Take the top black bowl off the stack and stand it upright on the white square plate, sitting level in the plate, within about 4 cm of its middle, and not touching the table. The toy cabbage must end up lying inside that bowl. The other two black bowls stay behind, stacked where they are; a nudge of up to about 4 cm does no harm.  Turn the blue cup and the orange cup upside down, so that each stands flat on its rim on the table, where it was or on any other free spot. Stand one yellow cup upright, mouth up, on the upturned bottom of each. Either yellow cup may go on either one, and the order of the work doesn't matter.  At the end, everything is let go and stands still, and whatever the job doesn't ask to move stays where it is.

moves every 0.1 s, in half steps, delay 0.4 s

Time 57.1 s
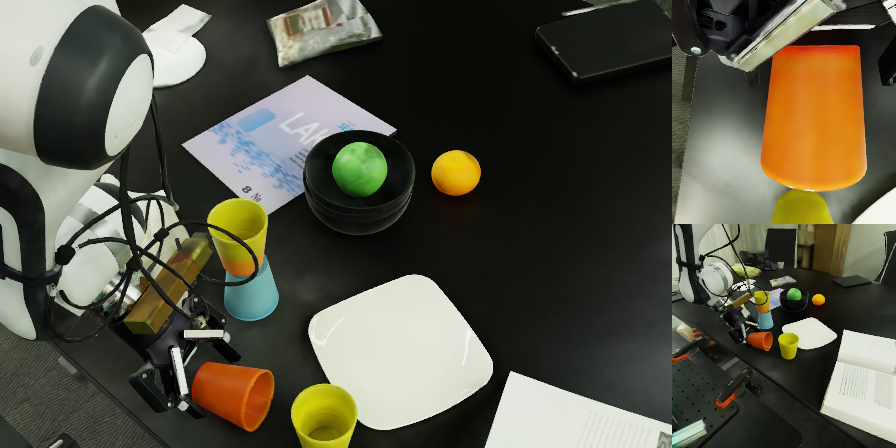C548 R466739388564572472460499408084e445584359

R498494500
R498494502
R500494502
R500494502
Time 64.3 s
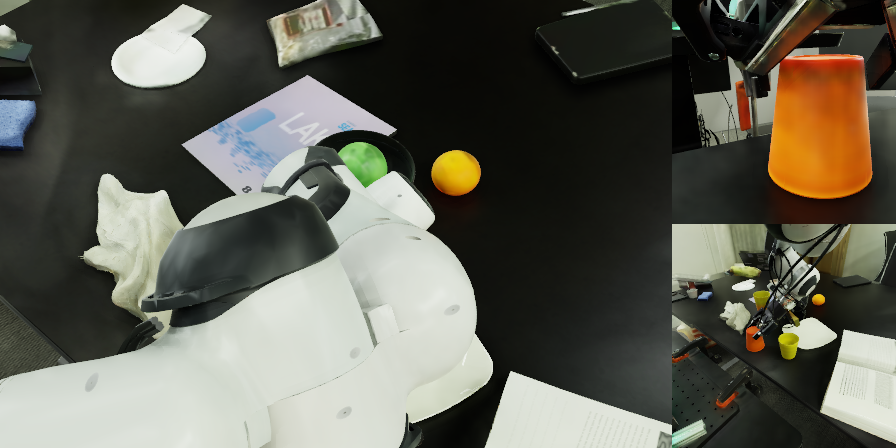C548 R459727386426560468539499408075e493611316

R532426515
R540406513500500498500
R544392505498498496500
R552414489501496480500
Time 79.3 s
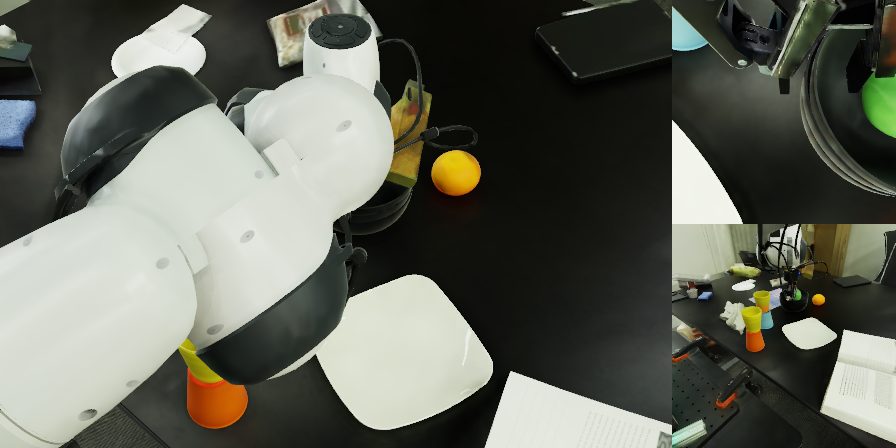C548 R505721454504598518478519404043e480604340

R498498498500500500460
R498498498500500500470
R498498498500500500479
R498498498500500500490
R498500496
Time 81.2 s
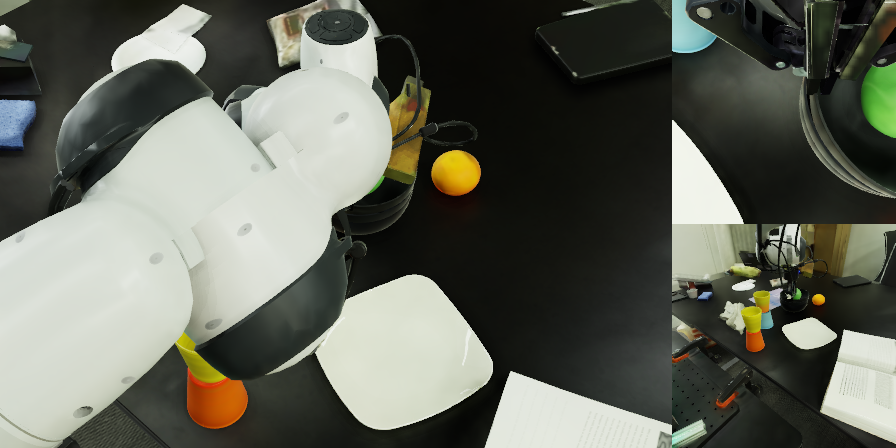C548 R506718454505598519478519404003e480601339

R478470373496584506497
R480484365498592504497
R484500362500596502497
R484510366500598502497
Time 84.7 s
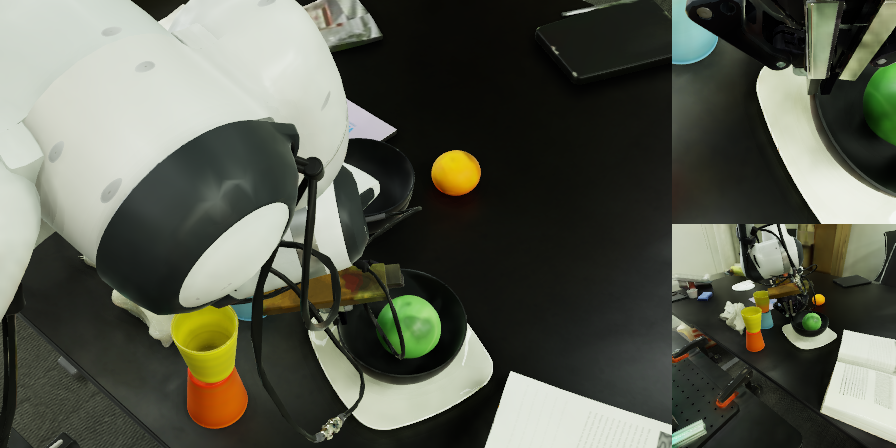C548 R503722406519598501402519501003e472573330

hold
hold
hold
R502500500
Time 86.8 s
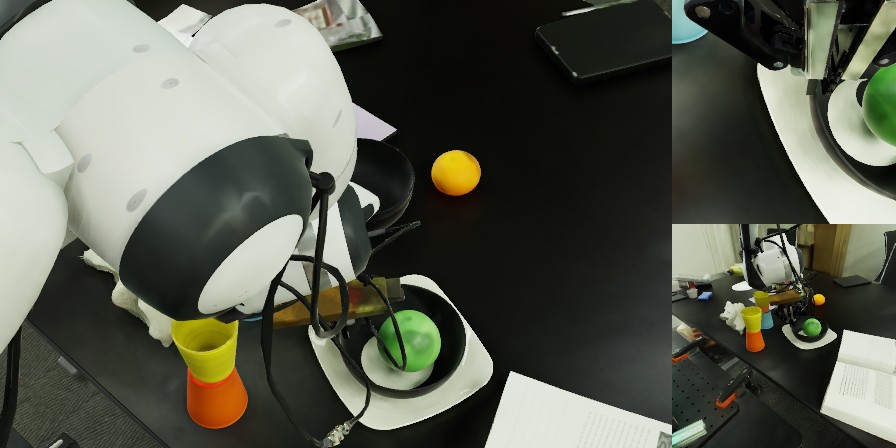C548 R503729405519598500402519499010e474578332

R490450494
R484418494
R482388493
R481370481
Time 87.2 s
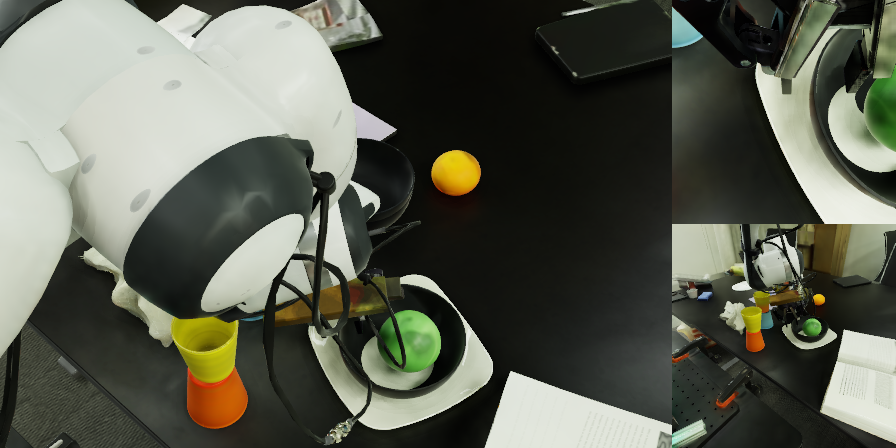C548 R503729406519598500402519500040e473579333

R483364466492496500500
R485366458490496500500
R483394454488496500540
R483422454488496502540
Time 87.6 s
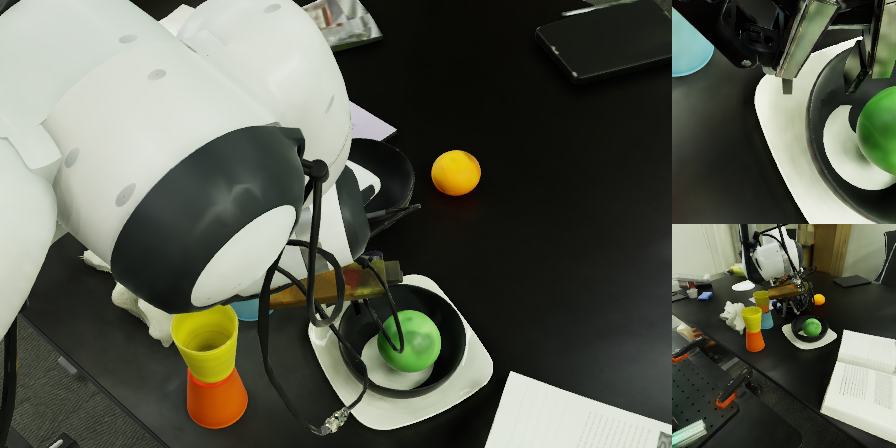C548 R503722410519598504402519502039e472575331

R481454457488496502540
R481474459490496504532
R483486462490496504523
R485488464490496504514
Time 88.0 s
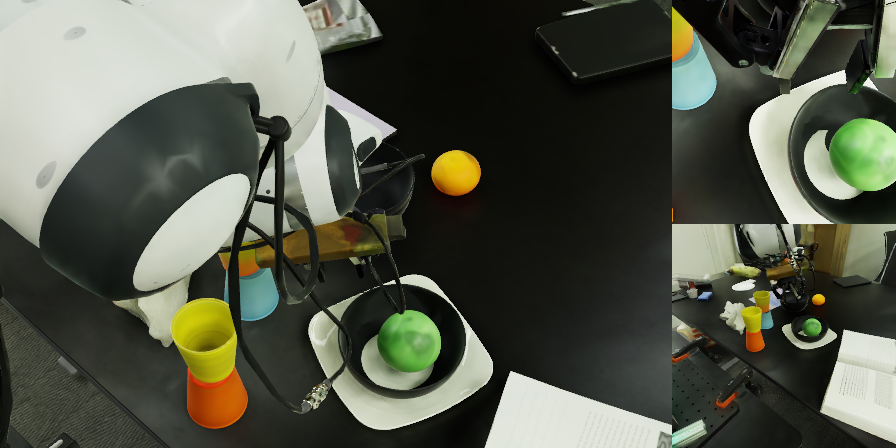C548 R503705411520598504402520503047e467565325

R487486468492496504505
R487486470492496504500
R489486474492496502500
R493488480494496500500
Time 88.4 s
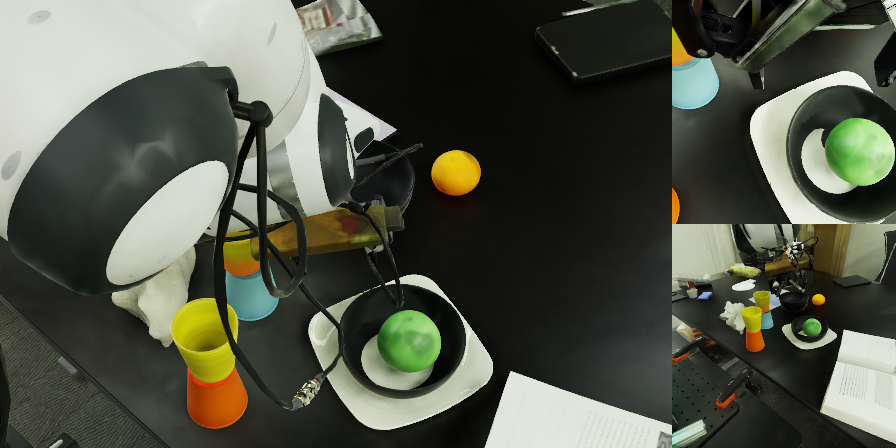C548 R503703410520598503402520503082e465562324

R496490488
R498496496
hold
R502502504
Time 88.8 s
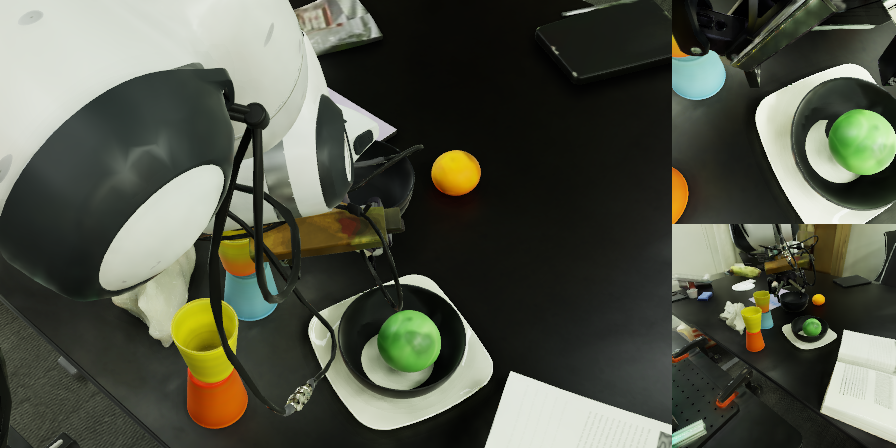C548 R501701406519598500402519500084e464561322

R502504504
R502504504
R502504504
R502504504
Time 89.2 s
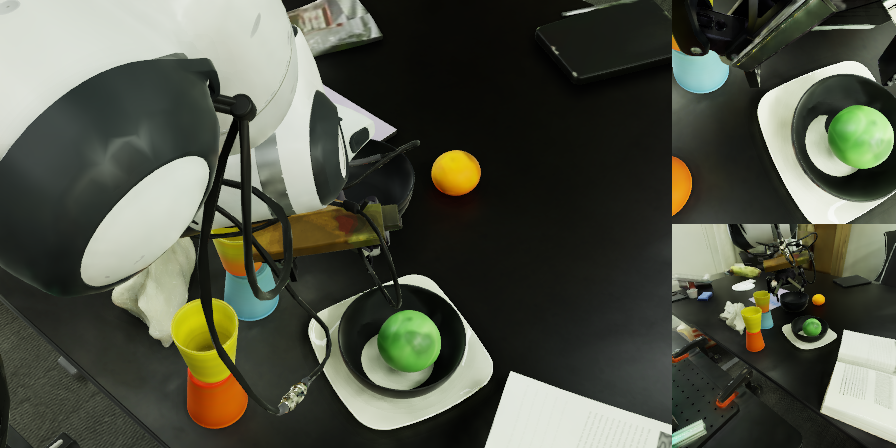C548 R501700405519598500402519499084e463560321

R502504504
R502504504
R502504504
R502504504
R502504504
R502504504
R502504504
R502502504
R502502504
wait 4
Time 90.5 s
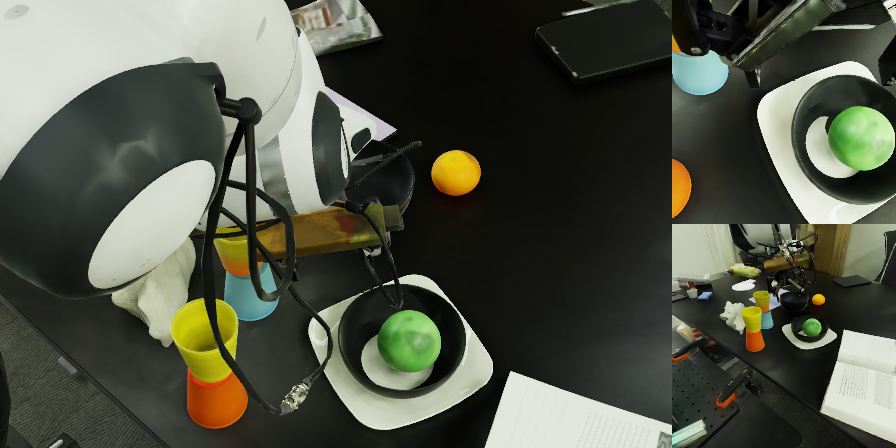C548 R501701406519598500402519500084e464560322

done
